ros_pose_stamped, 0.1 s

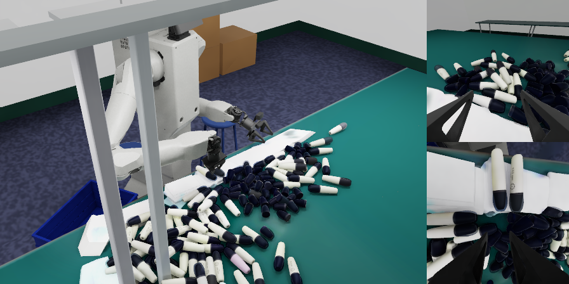R 356 -87 114, -7 21 -97, 28 94 19, 41. L 453 250 156, 94 2 -33, 2 -100 -1, 89. Camera 1203 -1325 1304, -47 68 -56, 82 57 0
right_pose: {position: {x: 0.3558, y: -0.0874, z: 0.1139}, orientation: {x: -0.135, y: -0.984, z: -0.102, w: 0.050}}
right_gripper: {position: 0.0406}
left_pose: {position: {x: 0.4532, y: 0.2503, z: 0.1561}, orientation: {x: -0.817, y: -0.004, z: -0.577, w: 0.010}}
left_gripper: {position: 0.0889}

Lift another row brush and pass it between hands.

right_pose: {position: {x: 0.3909, y: -0.1074, z: 0.1210}, orientation: {x: -0.150, y: -0.983, z: -0.089, w: 0.049}}
right_gripper: {position: 0.0417}
